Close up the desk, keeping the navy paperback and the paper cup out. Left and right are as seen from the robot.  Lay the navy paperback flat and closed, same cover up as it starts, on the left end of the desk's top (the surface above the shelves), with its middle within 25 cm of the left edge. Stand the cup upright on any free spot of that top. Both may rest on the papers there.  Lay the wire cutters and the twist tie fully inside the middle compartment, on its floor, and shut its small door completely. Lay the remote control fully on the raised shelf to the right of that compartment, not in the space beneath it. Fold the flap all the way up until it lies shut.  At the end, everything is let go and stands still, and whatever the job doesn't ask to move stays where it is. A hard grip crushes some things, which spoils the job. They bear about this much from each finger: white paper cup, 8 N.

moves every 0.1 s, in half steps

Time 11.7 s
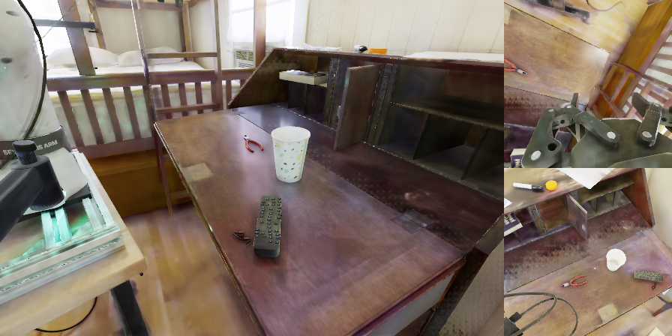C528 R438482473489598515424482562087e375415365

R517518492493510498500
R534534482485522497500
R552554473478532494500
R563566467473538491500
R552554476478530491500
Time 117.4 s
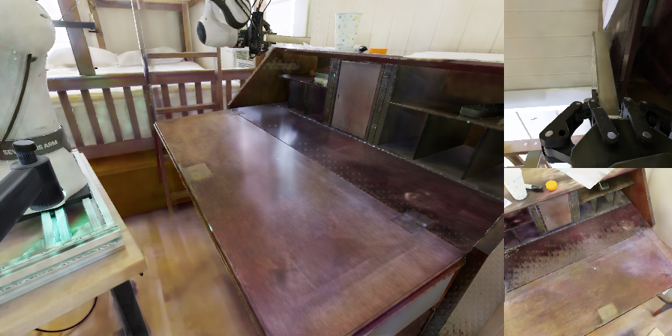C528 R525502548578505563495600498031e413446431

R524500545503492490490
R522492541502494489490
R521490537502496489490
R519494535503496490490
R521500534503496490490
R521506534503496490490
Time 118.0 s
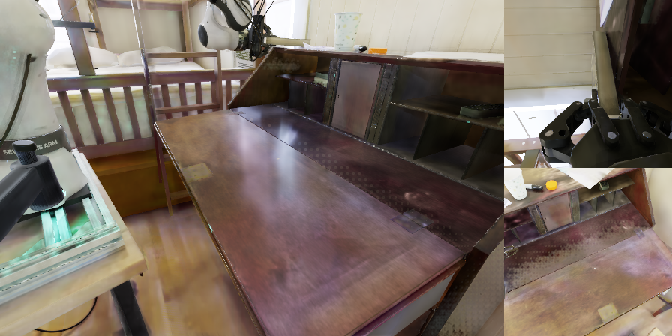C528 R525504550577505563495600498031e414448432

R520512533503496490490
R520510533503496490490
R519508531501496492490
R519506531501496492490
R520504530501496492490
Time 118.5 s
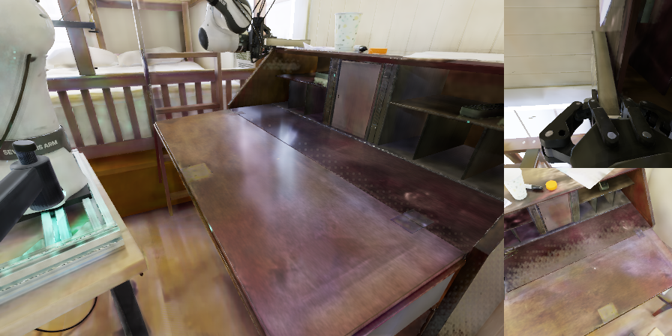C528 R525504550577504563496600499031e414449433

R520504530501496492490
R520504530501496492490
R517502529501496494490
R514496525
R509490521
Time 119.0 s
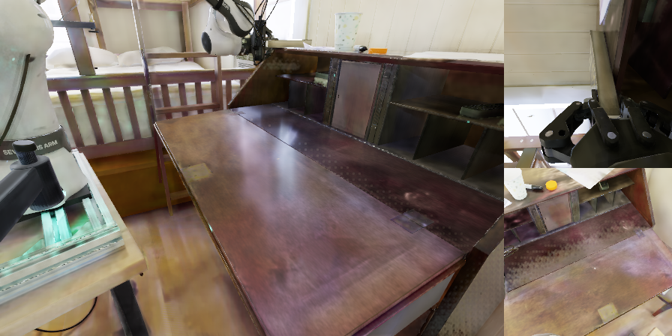C528 R527506552577502564499600499032e416451434

R503490518
R502490516
R502490516
R501490514
R498490511
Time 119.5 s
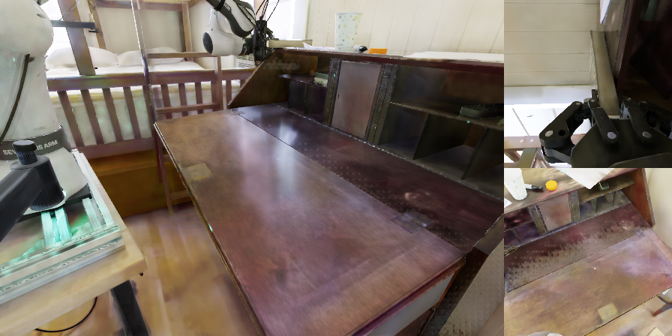C528 R528506553576502565499600499032e416452434

R499490508
R496490505
R497490502
R497490502
R497490500
R497490500
R499490498
R499490498
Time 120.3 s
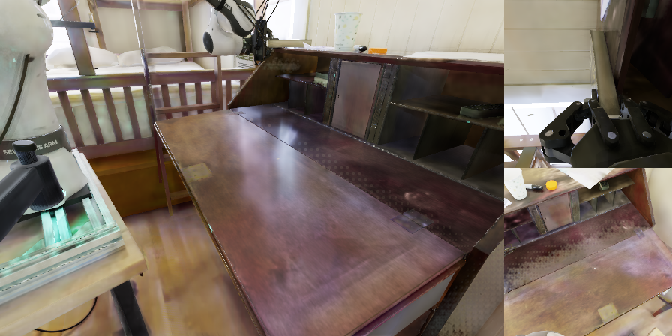C528 R528506554576502565499600499032e417453435

R499490498
R499490498
R500490497
R500490497
R500490497502502499526
R500490497502502499526
R500490497502502499526
R499498496500502500518
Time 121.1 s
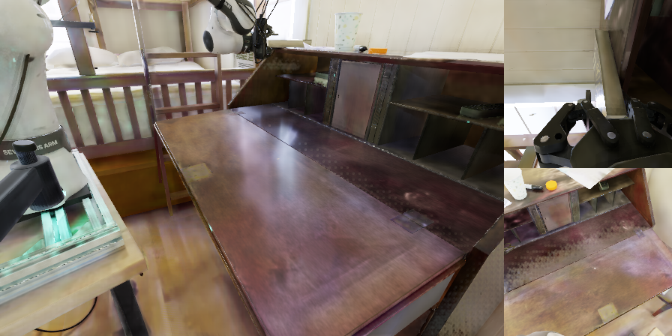C528 R528504555576501565499600500053e416453434

R501508494500502500508
R500514493
R500514493
R501512494
R499508496
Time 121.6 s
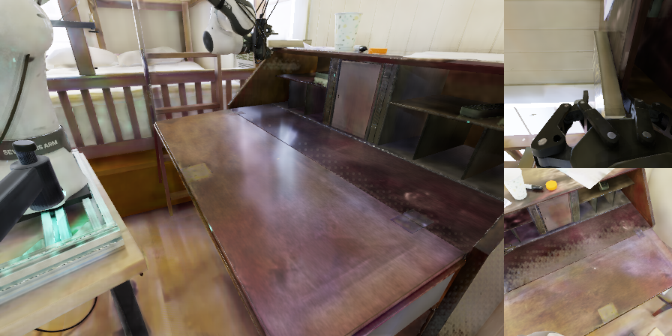C528 R528505554576501565499600500057e416453434

R499504498
hold
hold
R480500493498508504507
R458500487495516506507
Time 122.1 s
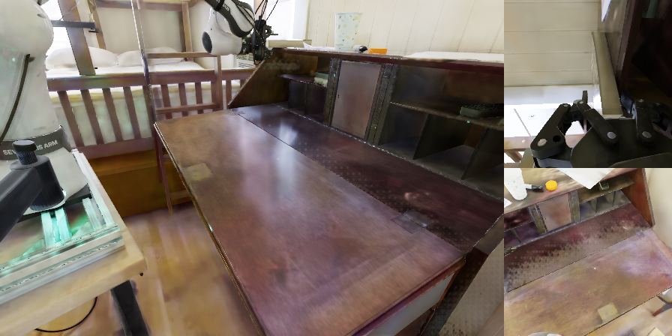C528 R527505554577501564499600500059e416453434

R438498484492520509512
R431492485492520509507
R437488483490518507505
R454488480492514506500
R465490481494512505500
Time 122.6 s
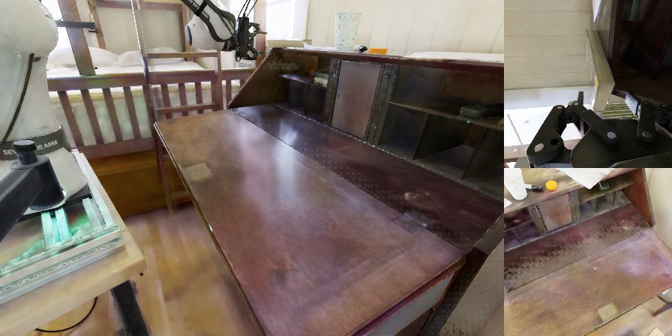C528 R516506554584508553493600497072e409447434

R475492484494510505500
R479492489495510504500
R478490494495508504500
R478490497497508502500
R477488500497506502500
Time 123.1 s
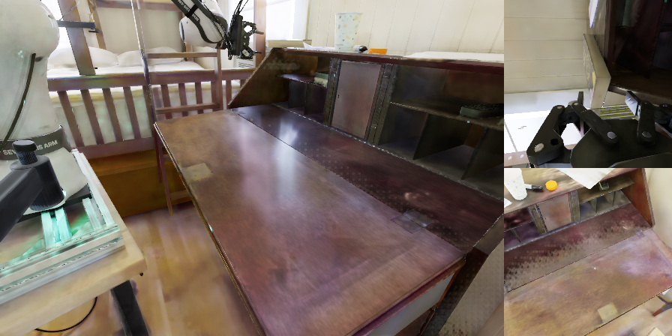C528 R512506553587512548489599495072e406445433

R477488500497506502500
R484488499498504501460
R489488498498502501460
R493490498498500501460
R496490498500500500460
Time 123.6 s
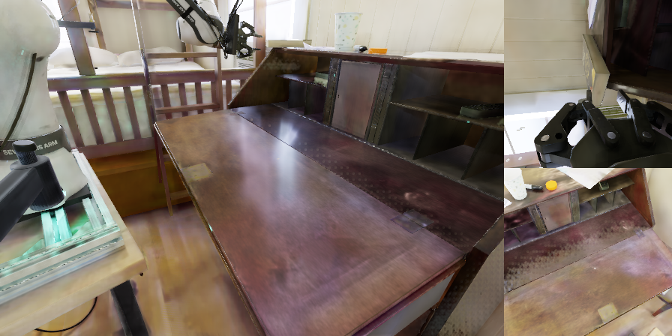C528 R510506553588513546489599494042e405445433

R496490498500500500460
R496490498500500500463
R496490498500500500473
R496492498500500500484
R497496500500498500494
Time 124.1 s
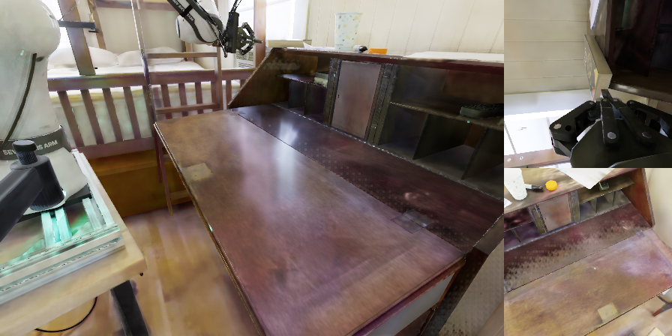C528 R510504552588513546489599494000e405444433

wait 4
R498500504
R498500504
R498500504
hold
hold
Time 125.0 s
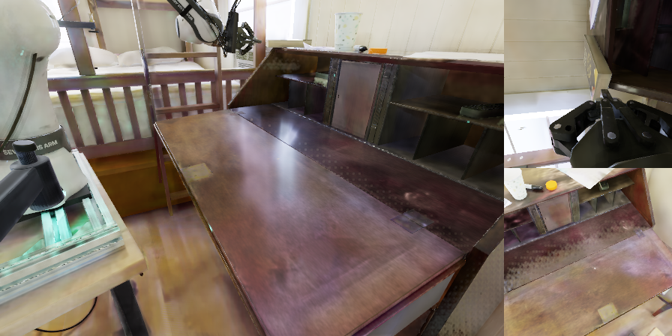C528 R510504552588513546489599494000e405444433

hold
hold
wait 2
R519502505
R537502509
R554502509
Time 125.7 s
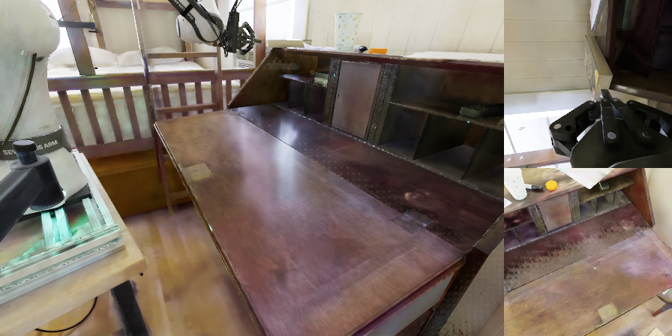C528 R511504552588513546489599494000e405444432

R568502511
R574506511
R575508513
R574510514
R574512514
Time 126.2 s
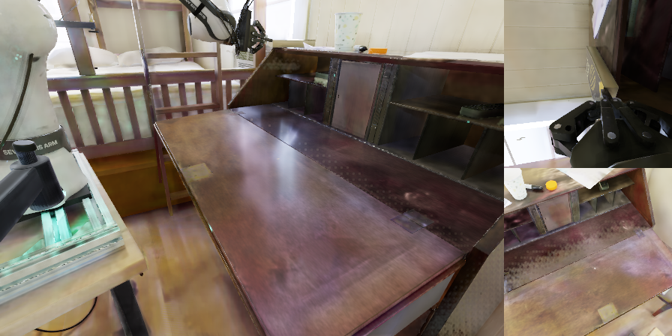C528 R522503550588513545488599494000e411447433

R556512518
R553512520
R548512524
R545512523
R540512523
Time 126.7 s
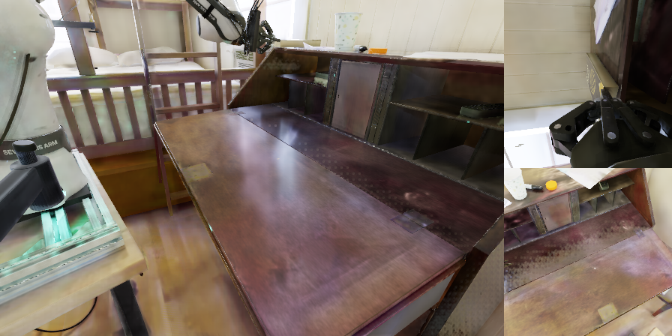C528 R530503549588513545488599494000e415451434

R536512521
R533512520
R531512521
R533514520
R533514520
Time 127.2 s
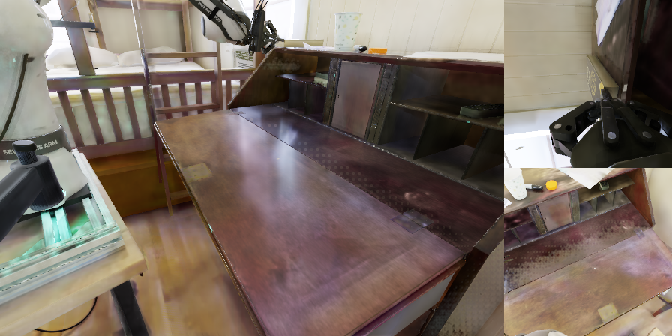C528 R534503550588513546488599495000e417453434

R532514519
R525514519
R519514518
R513514518
R511514517
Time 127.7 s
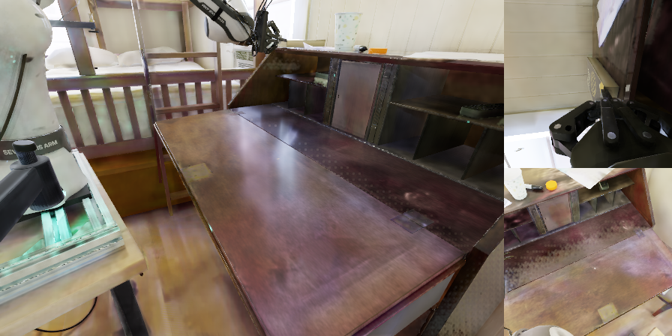C528 R536503550588512546489599495000e419456435

R509514516
R510512513
R508506511
R504498509
R501494504
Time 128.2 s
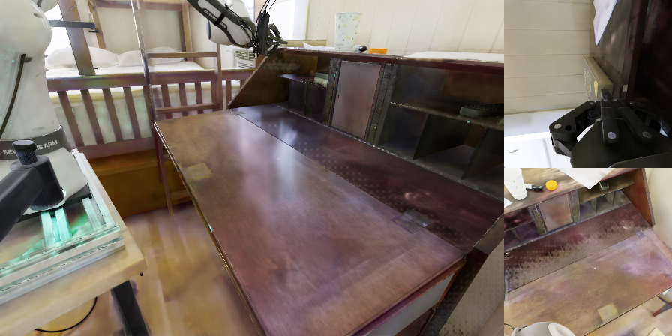C528 R538506552588513546489599494000e421459436

R498494501
R499494498
R498496497
R498498497
R498498497
R498498497
R498498497
R498498497
R498498497
R498498497
R498498497
R505498494
R511498492498502501500
R511498492
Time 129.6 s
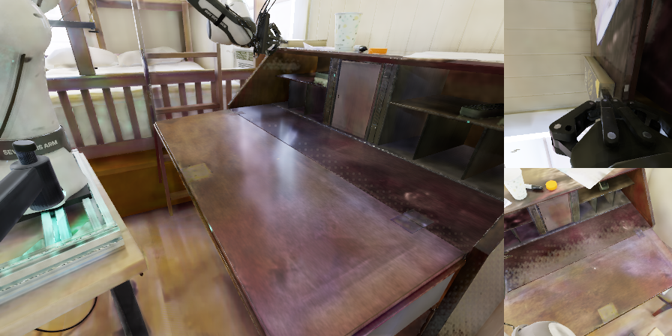C528 R538505552588513546489599494000e421459436

R516498491
R520498493
R518498494500500503500
R521500494
R522500496
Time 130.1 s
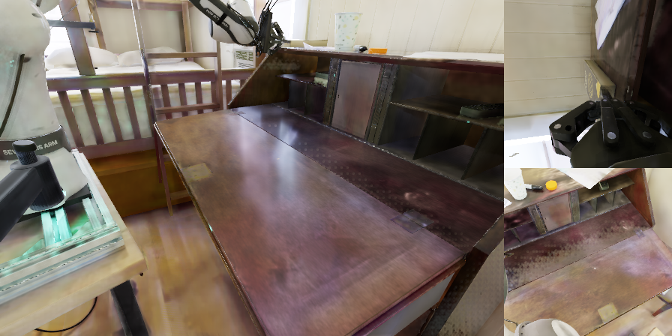C528 R540504551588514546488599493000e422459435

R520502497
R516502501
R511504504
R508506507
R506506508
R506506508
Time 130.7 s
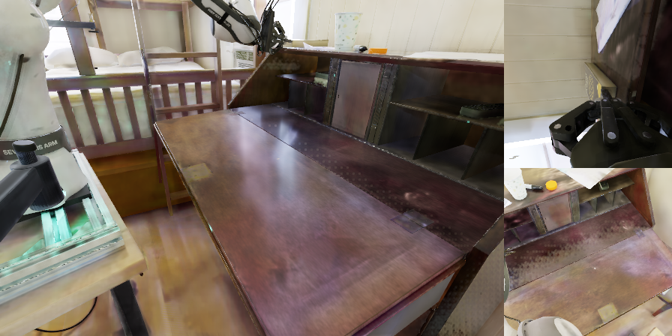C528 R542504550588514545487599493000e423460435

R506506508
R505506506
R504506505
R502504503
hold
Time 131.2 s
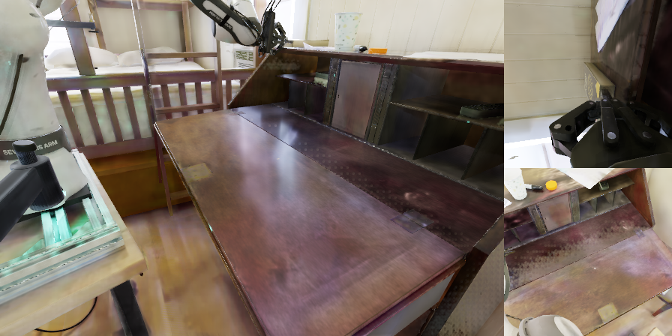C528 R543505550588514546488599493000e424461435

hold
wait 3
R475498487
R451498475
R425504461496502501500
R406502446492504499500
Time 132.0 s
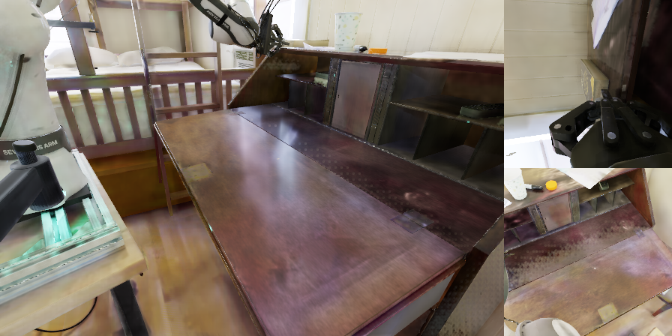C528 R538507551587515546487599492000e421459435

R397500430489506498500
R416496433492506496500
R419508423486508495514
R421520417480510493513
R418530412471512492510
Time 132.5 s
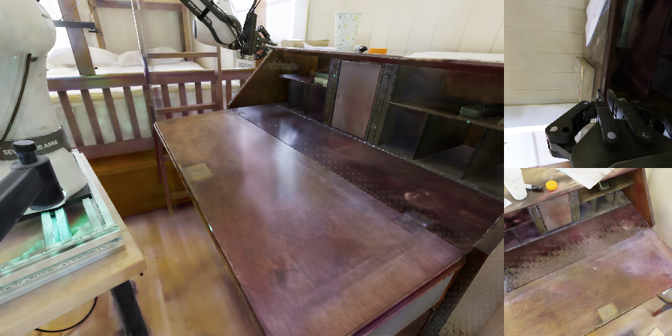C528 R525510545589518543488598483013e412448433

R432520424477510493500
R431520422478512494510
R428522419477514493511
R422526414474514492508
R435518424480512493500
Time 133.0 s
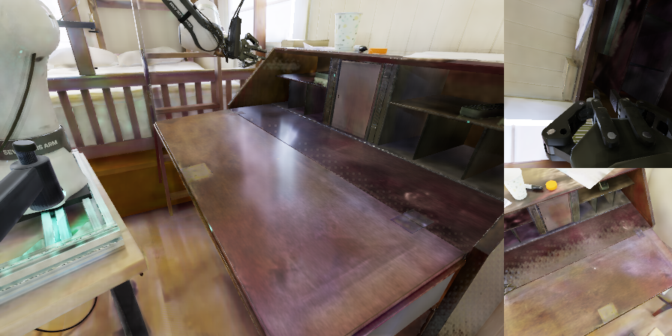C528 R513518538591521536491595469024e405442431

R431518422480512493510
R430520418480512493510
R423524413478514491507
R435514424482512493500
R430514425485510494511
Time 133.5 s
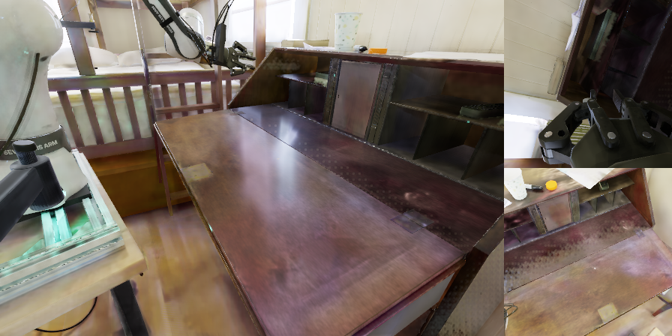C528 R503525531593522529492591458034e399439430

R429514423485510494511
R423518418484512492508
R434510427488510494500
R430510428488510494510
R426510426489510496510
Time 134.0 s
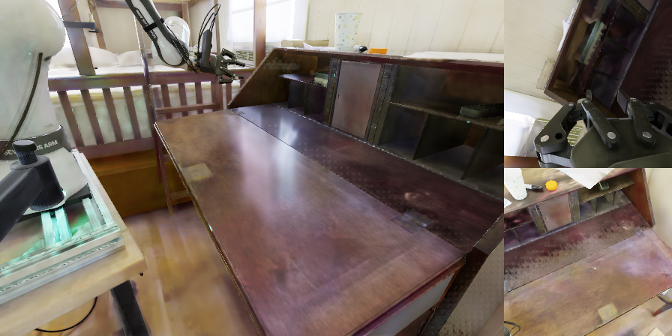C528 R493532524595522523492587451048e394438429

R419514421488510494508
R432506431492508493500
R431504429494508495514
R429504426495508494514
R421506419495510494510
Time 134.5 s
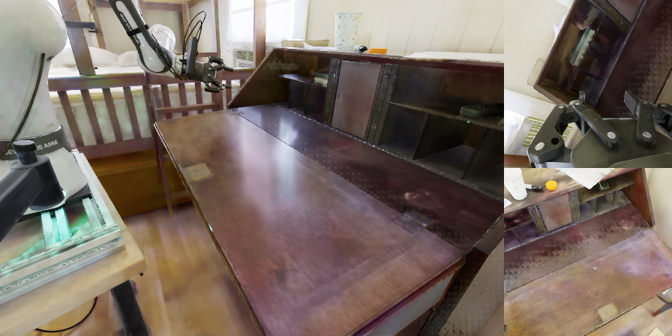C528 R480539515596522516491583445069e390436429

R434498430496508495500
R429498431499508496500
R430498428501508494500
R422500421504508495500
R435494431504506495500
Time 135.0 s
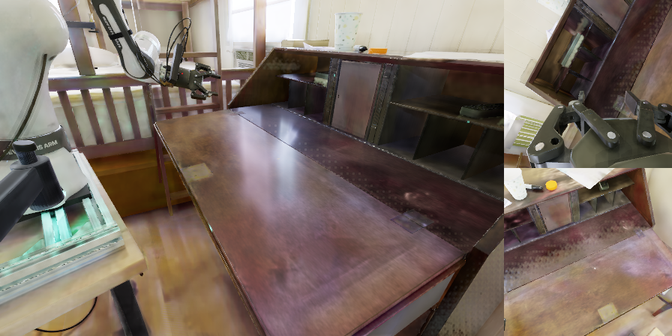C528 R468544507597522512489581442070e385435428

R432492431506506495500
R430492428509506496500
R423494423509508496500
R438488432509506496500
R435488431511506494500
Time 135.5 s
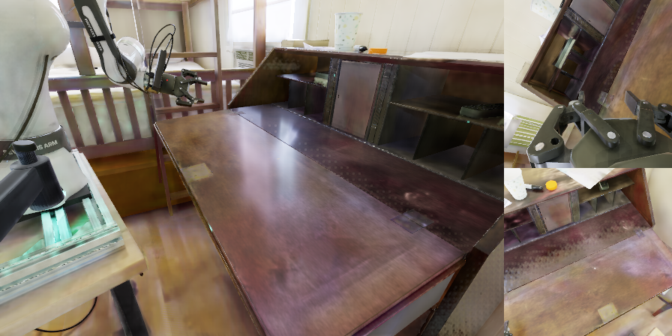C528 R455549500597522508486581443070e381435428

R434486430512506496500
R426490423515506496500
R440484435514504495500
R438482432515504496500
R435482428518504497500
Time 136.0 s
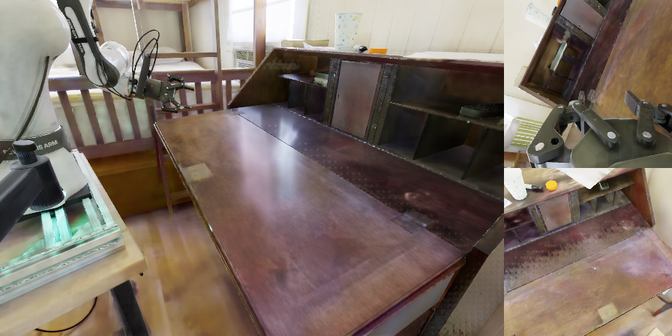C528 R443553492597523506483583447070e377434427

R427482425520506497500
R443476435518504497500
R440476435519502495500
R439478430520504497500
R432480424524504499500
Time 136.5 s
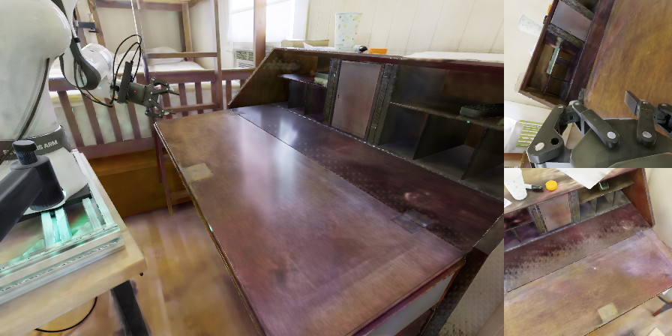C528 R430557483597525505480587455070e373433425

R446476436520502497500
R446476436523502497500
R443476432526504498500
R437480427530504500500
R451474439525502496500
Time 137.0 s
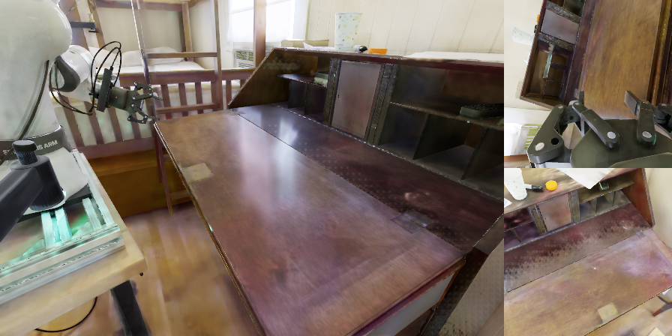C528 R417560475596529505475590465070e369432422

R450476438526502498500
R449480436530502500500
R442484431534502502500
R458480442529500498500
R475502451523500497500
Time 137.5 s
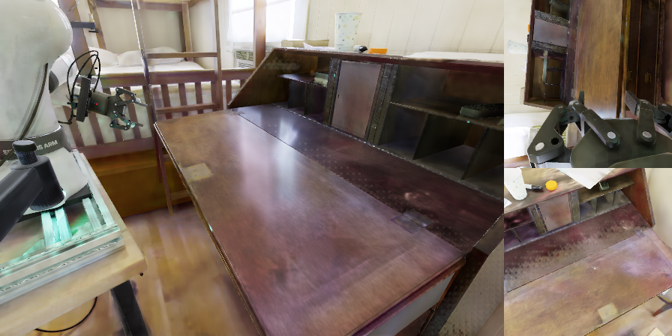C528 R405563467594532508471593477070e365432421

R493524460520500497500
R502534466518502497500
R512558473512502496500e484542545
R517572482510500493500e482558559
R520572493508498494500
